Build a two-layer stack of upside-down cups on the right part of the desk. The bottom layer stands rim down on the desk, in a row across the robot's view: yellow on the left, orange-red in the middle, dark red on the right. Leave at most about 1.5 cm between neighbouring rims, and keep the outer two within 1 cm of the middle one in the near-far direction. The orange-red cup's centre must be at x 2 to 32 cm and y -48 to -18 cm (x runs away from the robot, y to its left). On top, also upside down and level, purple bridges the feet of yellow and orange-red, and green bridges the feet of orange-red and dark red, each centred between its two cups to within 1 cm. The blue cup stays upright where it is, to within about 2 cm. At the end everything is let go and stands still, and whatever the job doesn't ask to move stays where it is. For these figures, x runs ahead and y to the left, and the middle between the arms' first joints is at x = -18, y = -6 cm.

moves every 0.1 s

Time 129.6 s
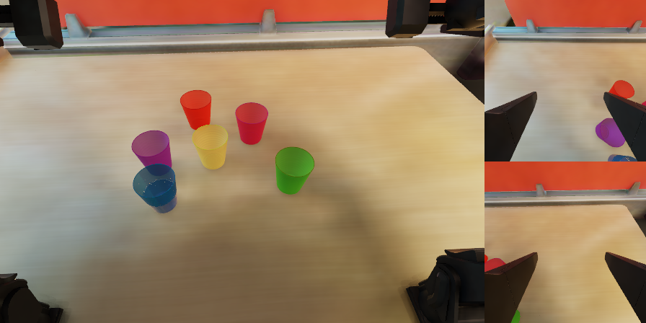C551 R571545362496563578600501504086 L416546352496564576600499506086

L504502503499501500500
L516507512497503499500
L533513524495506498500
L552520532493508497500
L569529535492510498500
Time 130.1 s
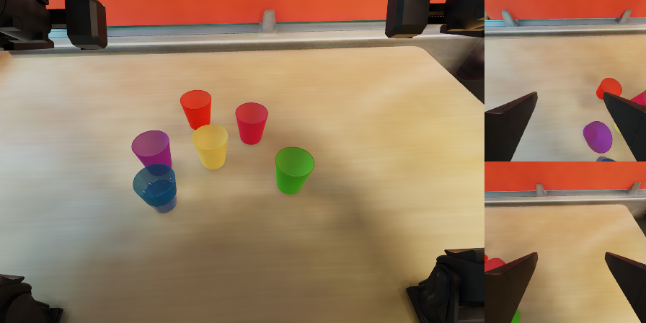C551 R571545362496563578600501504086 L432553362505570571600497496086

L585537532491512499500
L597544525490513500500
L604550513490513502500
L604554500491512503500
L597553490493510503500
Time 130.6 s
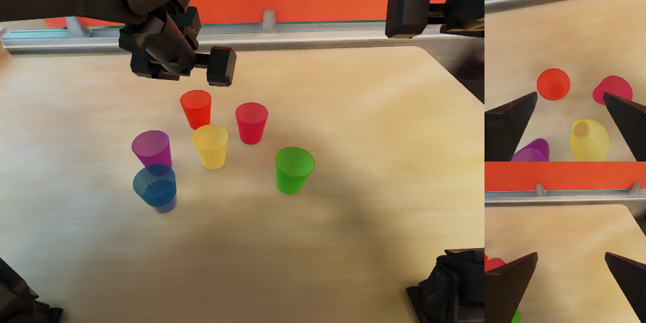C551 R571545362496563578600501504086 L481577369517582555597497475086

L582546482494509503500
L560537482496507503500
L536522488498504502500
L513509496
L502500500
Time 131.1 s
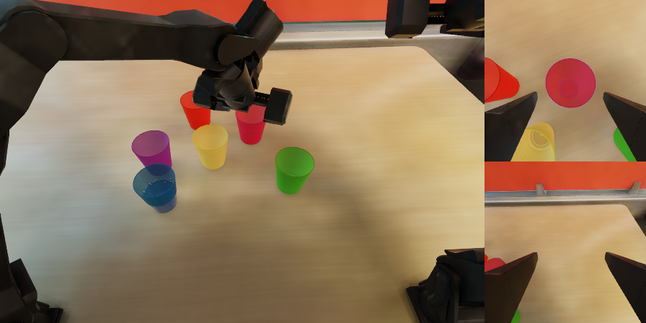C551 R571545362496563578600501504086 L502591363518585549594499467086

hold
hold
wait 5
R497502497499501503486 L502505503
R493503494499501506486 L504509506
R491504493499502507500 L504513507
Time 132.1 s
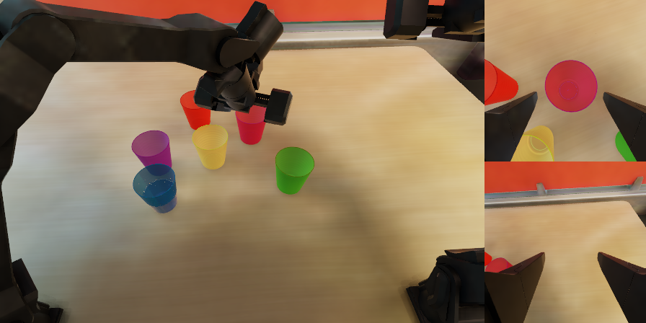C551 R569546361494563577600506503070 L503593364518585550595499468086

R491503493499502506500 L504512507
R491503492498502507500 L504512507
R490504491498502509500 L503513507
R489505491498503509500 L503513507
R492503494499502506500 L502508504
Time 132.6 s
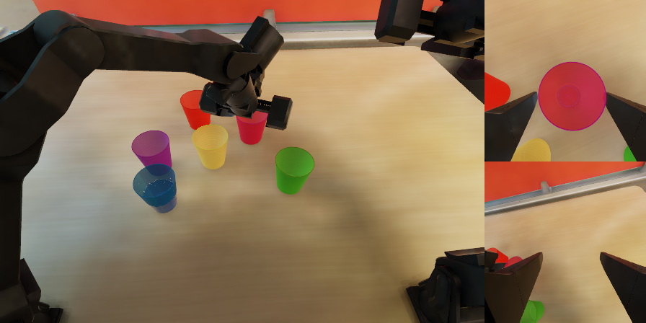C551 R564548357488564576598519499073 L504599368518585550595499468086

R493502495500502505500 L501507503
R491503493499502507500 L502508504
R489505491498503509500 L502509504
R493502495499502506500 L502506502
R498501498 L501502501501501501474
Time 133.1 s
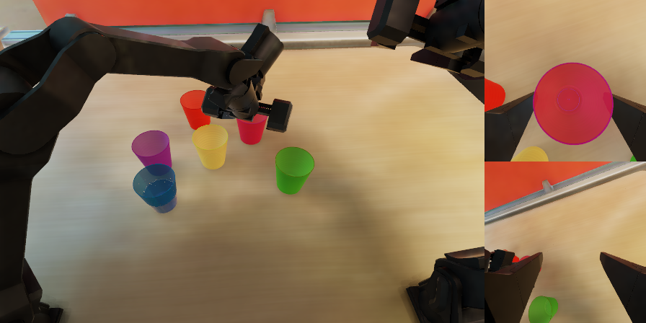C551 R561549354485564575596529495073 L505602369518585550595499468080

L500501500500501501474
L499500500500500500487
L500501500500500500493
L500501499500500500493
L500500500500500500493
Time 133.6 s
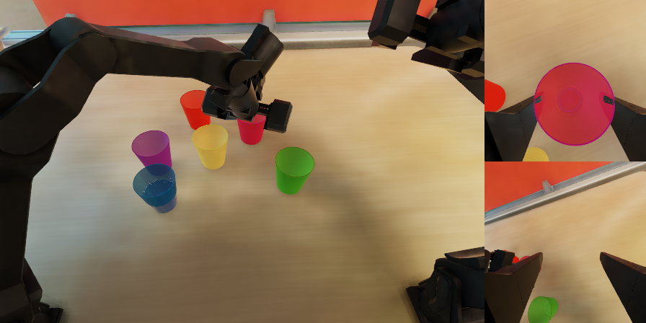C551 R561549354485564575596529495073 L505602369518585550594500467067

R495501497500502503500 L500495500
R490504494499503507500 L500490500
R487506492498503509500 L500487500
R493503495499502505500 L500491500
R495503496499502503500 L500490500
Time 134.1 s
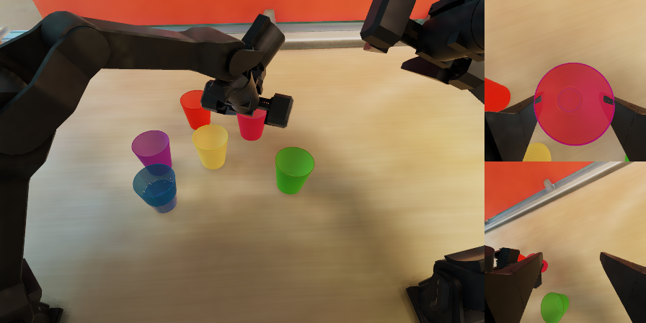C551 R557551351482564575592537491073 L505598369518585550594500467067

R494502497500502504500 L500487500
R492503495499502506500 L500484500
R492504495499502506500 L500484500
R492503496499502505500 L500485499
R493503496499503508500 L500486499498498495490
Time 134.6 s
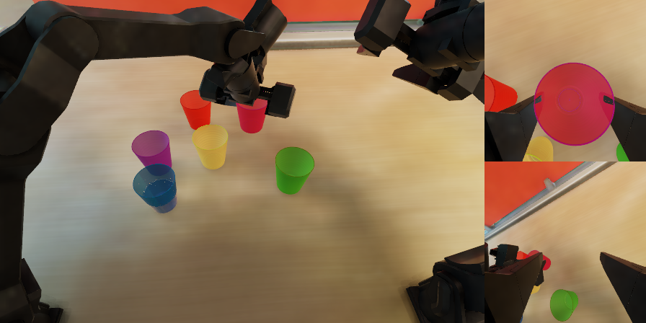C551 R553552349479563575588545486073 L505591369518585550595499467067

R494502497499505511500 L501489498496496490490
R494502497499505513500 L502489498495494484490
R494503496499505513500 L503490496494493482504
R494503496499505513500 L503491495493492482500
R494503497499505513500 L503491495494492482500
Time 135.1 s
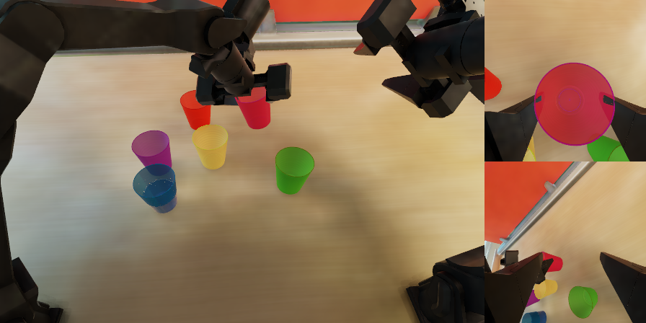C551 R551553348473559576575563478073 L506586367535582545594471480067

R493502497499505513500 L503491494494492482500
R493502496499504513500 L503491494494492482490
R493502496499504513500 L503491494494491482490
R493503497499503514500 L504491494495491482504
R493503497499503514500 L504492493495492482500
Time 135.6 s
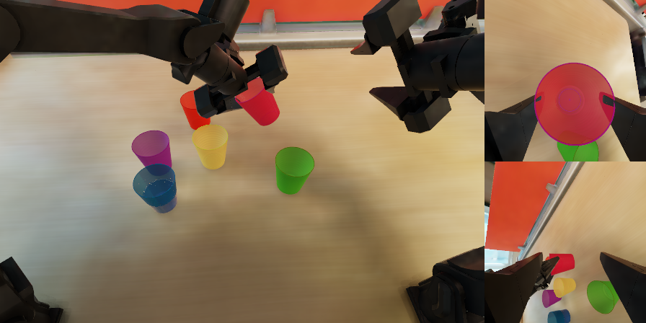C551 R547554346466552578556578472073 L508582364551573545582443499067

R493502497499503514500 L504493493495492481500
R493503496499502514500 L503492493495493481490
R493503496500501514500 L503491494495493481490
R493503496499500514500 L503491494495493481490
R493502497499500514500 L503491493495494481504
